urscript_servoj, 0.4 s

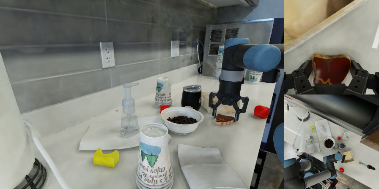R joints -216 -95 139 -134 -90 33, 358 -93 16, 0 1 -100, -93 -36 0, 66. Camera 96 532 317, 76 -57 -32, -61 -79 -3
servoj([-3.7676, -1.6528, 2.4252, -2.3381, -1.5679, 0.5772])
rq_move(57)

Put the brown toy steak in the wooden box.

servoj([-3.8343, -1.8582, 2.3320, -2.0437, -1.5721, 0.6306])
rq_move(177)
